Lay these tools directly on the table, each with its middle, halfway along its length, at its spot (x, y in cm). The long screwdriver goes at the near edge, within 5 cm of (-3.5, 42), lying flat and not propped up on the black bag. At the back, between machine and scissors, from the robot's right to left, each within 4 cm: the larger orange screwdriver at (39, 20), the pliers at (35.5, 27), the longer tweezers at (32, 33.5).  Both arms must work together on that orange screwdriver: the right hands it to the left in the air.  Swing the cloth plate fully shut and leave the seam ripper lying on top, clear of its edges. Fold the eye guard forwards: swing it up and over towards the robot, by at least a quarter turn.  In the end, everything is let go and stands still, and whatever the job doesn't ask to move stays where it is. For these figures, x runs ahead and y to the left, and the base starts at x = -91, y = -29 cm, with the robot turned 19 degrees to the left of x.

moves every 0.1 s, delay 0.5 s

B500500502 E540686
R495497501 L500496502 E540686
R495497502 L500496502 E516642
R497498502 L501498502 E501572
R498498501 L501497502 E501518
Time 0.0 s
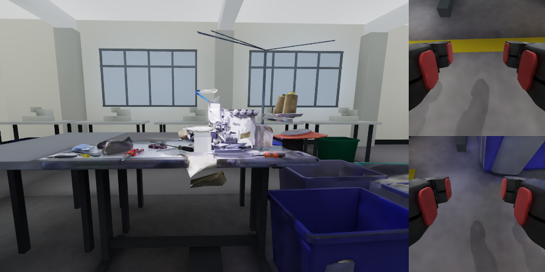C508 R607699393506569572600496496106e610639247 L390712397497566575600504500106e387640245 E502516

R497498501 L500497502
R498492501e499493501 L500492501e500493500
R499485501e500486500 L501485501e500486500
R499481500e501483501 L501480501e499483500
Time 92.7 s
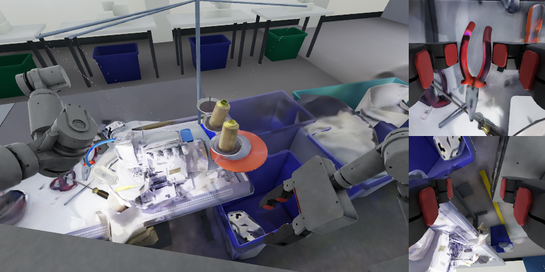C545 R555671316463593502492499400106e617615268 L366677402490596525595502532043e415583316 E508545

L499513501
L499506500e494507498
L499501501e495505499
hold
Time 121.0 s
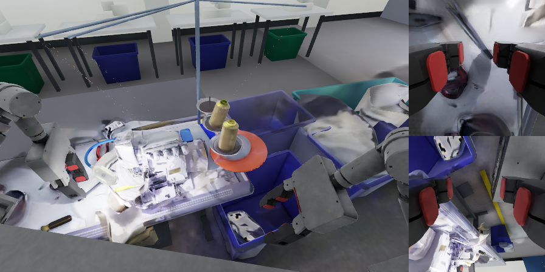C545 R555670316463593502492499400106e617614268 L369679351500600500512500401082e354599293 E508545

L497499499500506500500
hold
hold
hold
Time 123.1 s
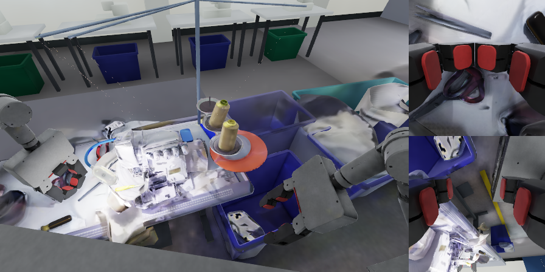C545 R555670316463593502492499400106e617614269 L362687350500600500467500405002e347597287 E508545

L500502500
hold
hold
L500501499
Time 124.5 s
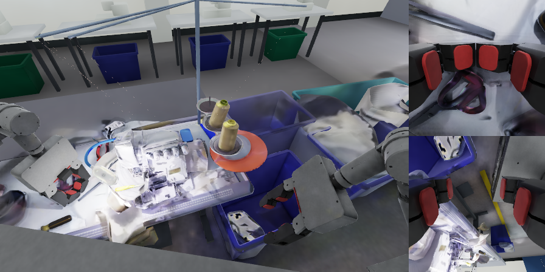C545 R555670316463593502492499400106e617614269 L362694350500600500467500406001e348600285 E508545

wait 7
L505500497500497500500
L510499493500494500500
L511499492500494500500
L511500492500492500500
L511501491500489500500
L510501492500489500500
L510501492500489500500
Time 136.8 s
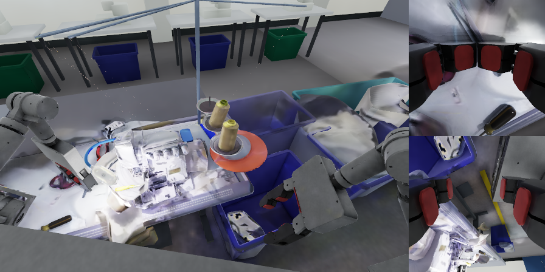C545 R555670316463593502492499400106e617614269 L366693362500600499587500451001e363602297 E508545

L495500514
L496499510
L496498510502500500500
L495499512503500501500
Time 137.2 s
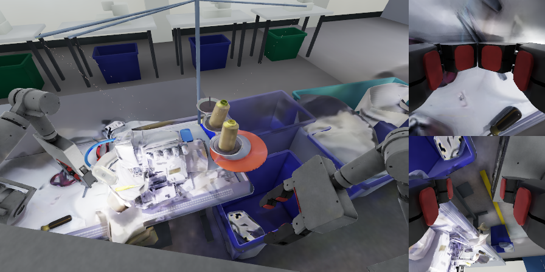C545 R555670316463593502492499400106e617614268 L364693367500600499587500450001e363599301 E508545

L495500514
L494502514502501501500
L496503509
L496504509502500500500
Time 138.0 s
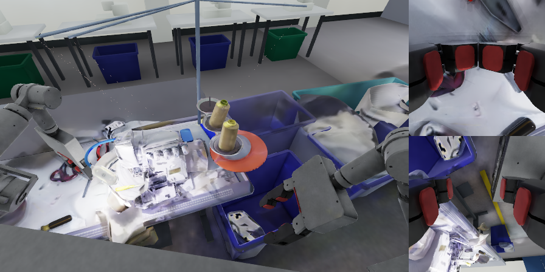C545 R555670316463593502492499400106e617614268 L360693376499600503586503450001e364594305 E508545

L495501510502500501500
L494501512
L494500513502500501500
L494498513503500501500
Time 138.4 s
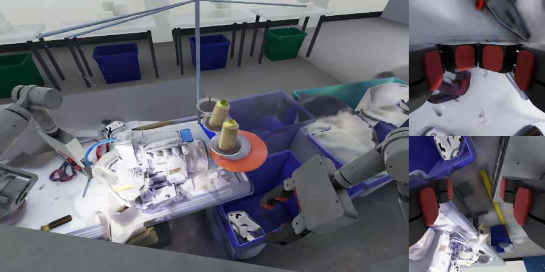C545 R555670316463593502492499400106e617614268 L358694381498600507586505450001e364593305 E508545

L495499508
L495501509502501501500
L494502512503501501500
L494503513
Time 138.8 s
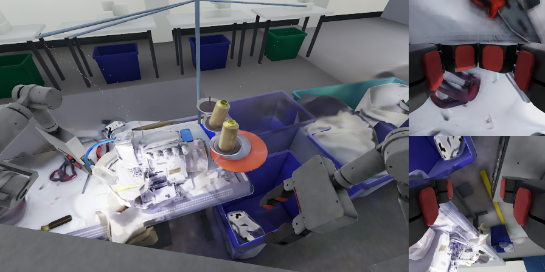C545 R555670316463593502492499400106e617614268 L355694386497599510586508450001e365592306 E508545

L494502512502500501500
L495499509
L496490509502501502500
L499483504
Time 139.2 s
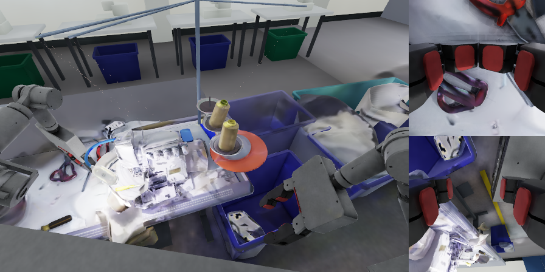C545 R555670316463593502492499400106e617614268 L354694390496599514586511450001e365591307 E508545

L500474500
L499465500
L500477502
L500495501
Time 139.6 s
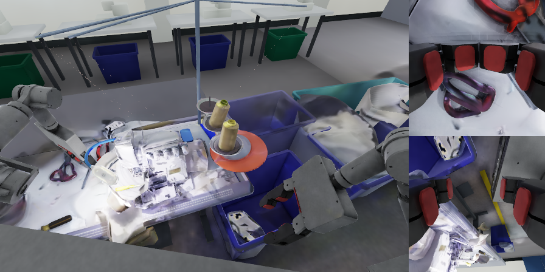C545 R555670316463593502492499400106e617614268 L351693394494599516586513450000e365589308 E508545

L500502500
L500503500
L500500500
L500500500
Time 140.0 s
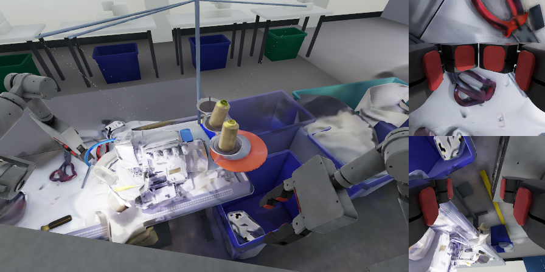C545 R555670316463593502492499400106e617614268 L351682394494598516586514450000e364587309 E508545

hold
hold
hold
hold
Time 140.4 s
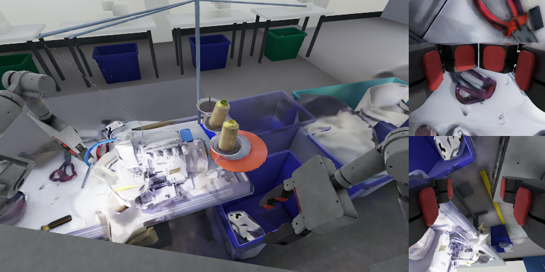C545 R555670316463593502492499400106e617614268 L351683393494599515586513450000e364586309 E508545

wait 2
L497491500500500500540
L495481500500500500540
L488479502502491499540
L481481503504482497540
L474488504506473495540
L471494505508467495534
L471496504508466495537
L472497504507468495512
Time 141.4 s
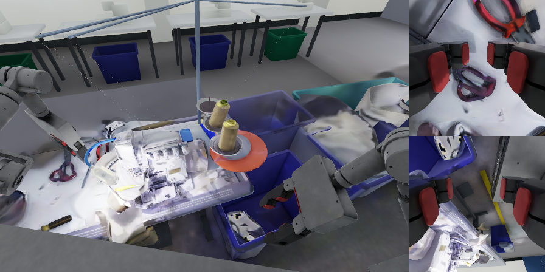C545 R555670316463593502492499400106e617614268 L350677394494598517588513455031e363585309 E508545

L476497503506473496500
L480497503505477497500
L486499502504484497500
L491499502503490498500
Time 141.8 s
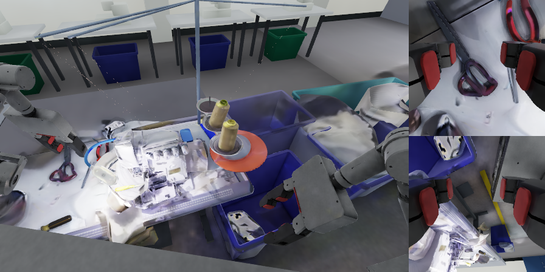C545 R555670316463593502492499400106e617614269 L338673396492597523600508499106e360587306 E508545

L496500500501495499500
hold
hold
hold
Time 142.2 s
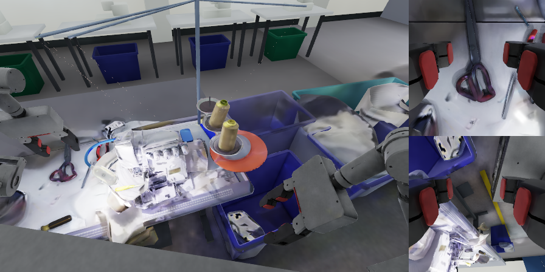C545 R555670316463593502492499400106e617614269 L329672397488595527594502533106e360589305 E508545

hold
L498513504500499500500
L495524508500498501500
L495529508
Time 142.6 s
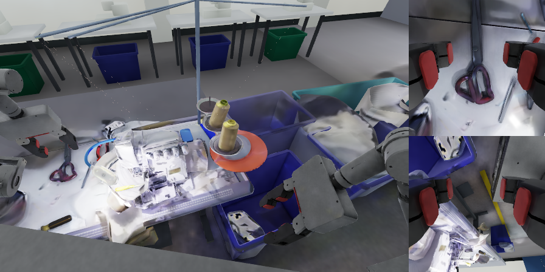C545 R555670316463593502492499400106e617614269 L328672396488595528593501537106e360590304 E508545

L495529509500498500500
L496521505
L499513503
L500506501
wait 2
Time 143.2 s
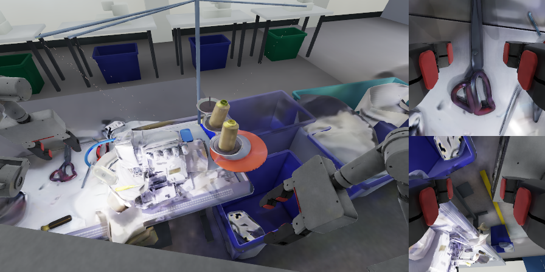C545 R555670316463593502492499400106e617614268 L326683399487595527592502539106e362590305 E508545

hold
L500502499500500500460
L500503499500500500460
L500503500500500500460
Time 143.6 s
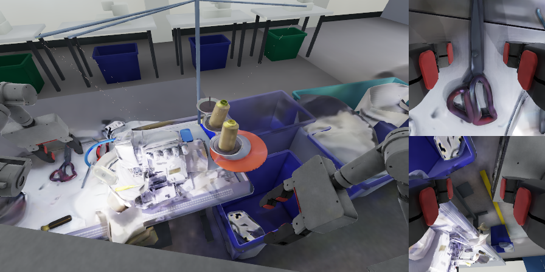C545 R555670316463593502492499400106e617614268 L326686400487595527592501540106e362590306 E508545

L500504500500500500460
L500503500500499500496
L500502500500500500474
hold
hold
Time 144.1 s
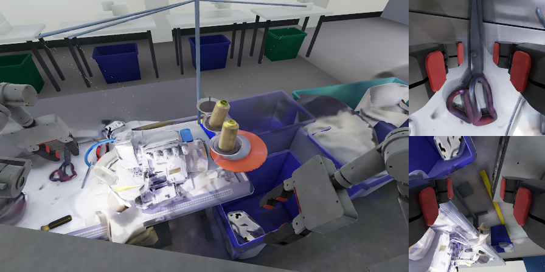C545 R555670316463593502492499400106e617614268 L326687400486595527592502540011e362591305 E508545

hold
hold
hold
hold
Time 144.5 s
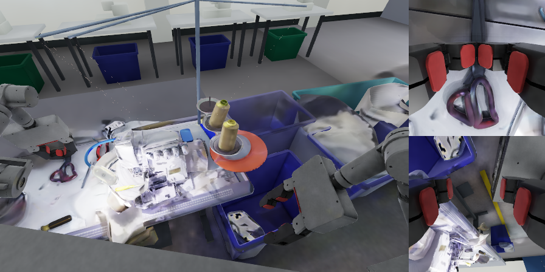C545 R555670316463593502492499400106e617614268 L326687400486595527592502540002e363591305 E508545

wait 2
L500502500
L500505500
L500506500
L500505501
L499504501
L499504501
L500504502
L500503501
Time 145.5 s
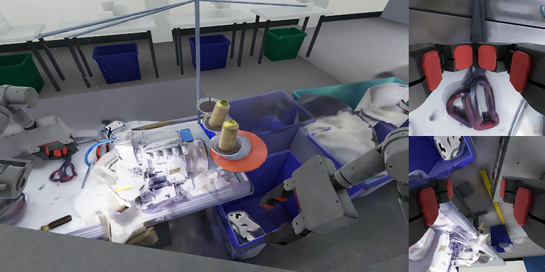C545 R555670316463593502492499400106e617614268 L326689400486595527592502540002e363591305 E508545

hold
hold
hold
hold
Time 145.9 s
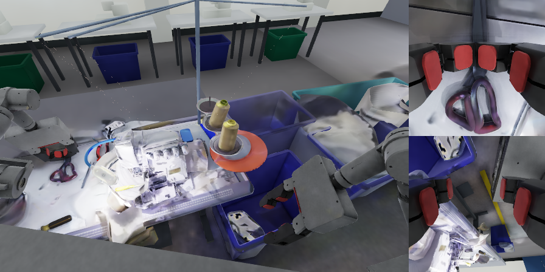C545 R555670316463593502492499400106e617614268 L325690401486595527592502540002e363591305 E508545

hold
L500500500
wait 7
L504500496500501500499
L508501491500502500499
L508502489500502500499
L506504490500503500499
L506504491
L506502492500502500499
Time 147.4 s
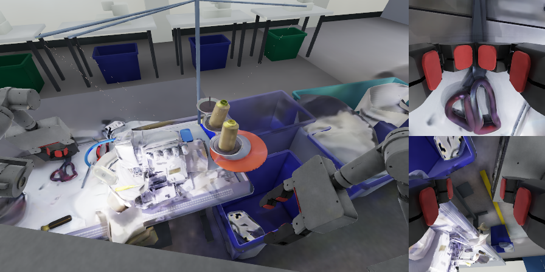C545 R555670316463593502492499400106e617614268 L326690401486595528592502539002e363592305 E508545

L506502492
L505502492499501500499
L505501493499502500499
L505501494
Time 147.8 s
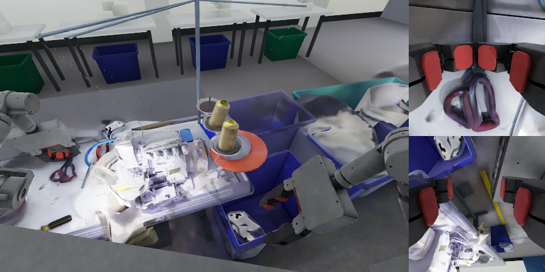C545 R555670316463593502492499400106e617614269 L329690398487595530593502536002e362597301 E508545

L504501495
L504501495500501500499
L503501495
L503502495
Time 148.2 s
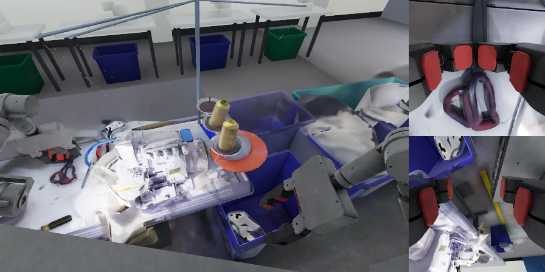C545 R555670316463593502492499400106e617614268 L331690396488595530594502534002e362600298 E508545

L503502496500501500499
L502501496
L503501496
L503501496499501499499
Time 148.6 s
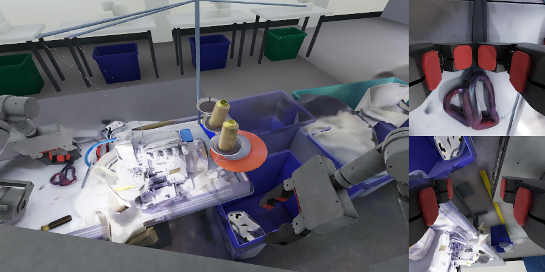C545 R555670316463593502492499400106e617614269 L333690394488595530595502532002e362602296 E508545

L502501496
L503501497
L503502496
L503502496500501500499
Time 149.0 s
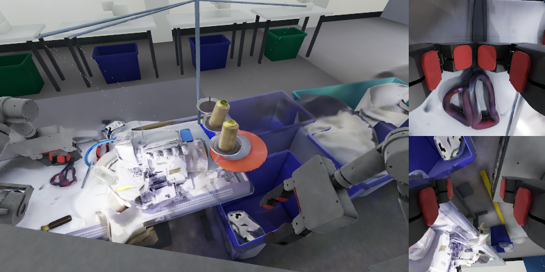C545 R555670316463593502492499400106e617614269 L334690393488595530595502531002e362603295 E508545

L502501496
L502501496
L502502497
L501501498
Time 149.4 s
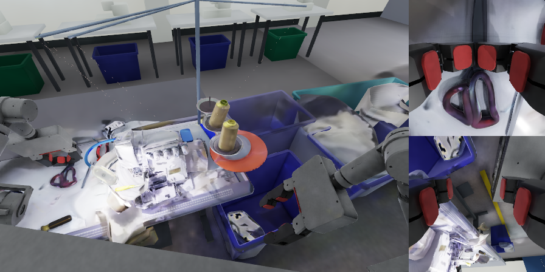C545 R555670316463593502492499400106e617614268 L335690392489595530595501530001e362604294 E508545

hold
hold
hold
L500500500
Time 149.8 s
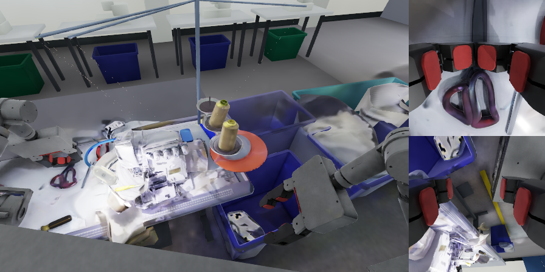C545 R555670316463593502492499400106e617614269 L335690391490595530596501529001e362605293 E508545

hold
hold
hold
hold
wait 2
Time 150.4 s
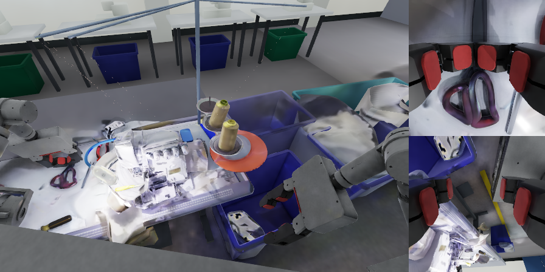C545 R555670316463593502492499400106e617614268 L335690391490595530596501529001e362605293 E508545

hold
L500501496500498500500
L500501493500497500500
L500502492500496500500
L500503491500495500500
L500496493500497500500
L500489497
L500477499
L500466501
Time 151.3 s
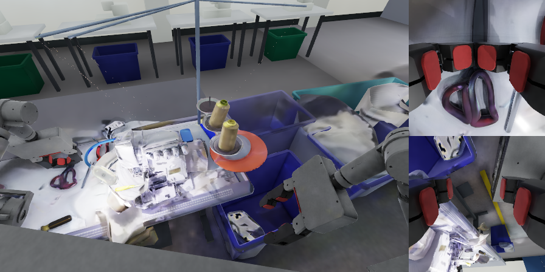C545 R555670316463593502492499400106e617614268 L336690389488595530595501532001e362606292 E508545

L499478501
L499496501
L499503501
L500504501
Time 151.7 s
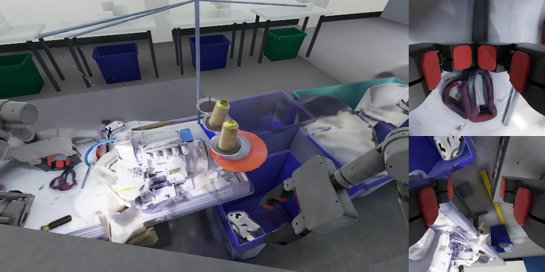C545 R555670316463593502492499400106e617614268 L336687386488595529594501535001e363607292 E508545

L500500500
L500500500
hold
hold
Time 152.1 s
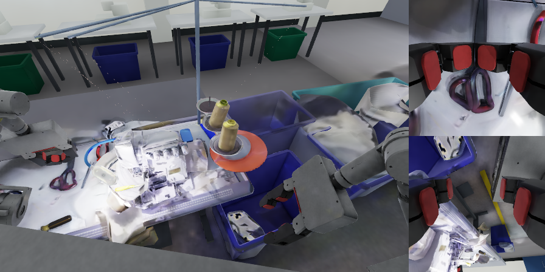C545 R555670316463593502492499400106e617614269 L336681386488595529594501535001e362604294 E508545

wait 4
L503491498500500500540
L507481497500500500540
L510483494498510501540
L512488492496520502540
L513495491494529504540
L513500490493534504534
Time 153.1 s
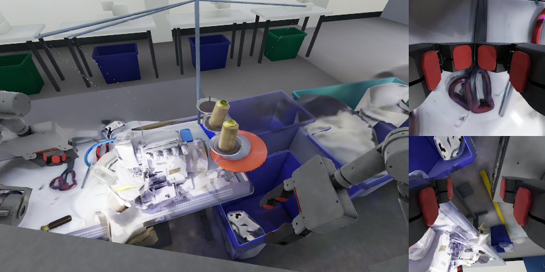C545 R555670316463593502492499400106e617614268 L336681386488595529594501535003e361604294 E508545

L514502490493536504532
L513501491493536504511
L514501491493535504500
L514501491493535504500
